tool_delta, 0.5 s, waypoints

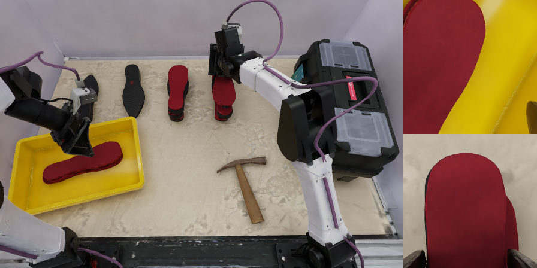R 78 601 605, -3 61 79, 100 6 -2, 58. L -330 574 290, 53 84 9, 64 -33 -70, 89. Camera 694, 0 87 49, 100 0 0

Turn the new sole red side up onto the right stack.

R495508500495498493460 L435481472512472533501
